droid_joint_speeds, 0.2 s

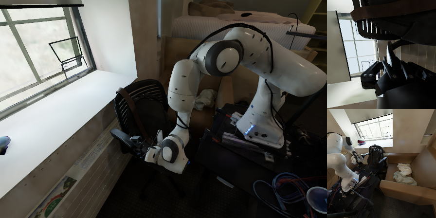R joints 35 66 17 -107 -143 94 76, 533 420 -7, 99 11 -11, -11 8 -99, 36. Camera 117 689 620, 43 -63 -64, -82 -58 2

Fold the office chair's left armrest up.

[0.00, 0.00, 0.00, 0.00, 0.00, 0.02, 0.00, 1.00]
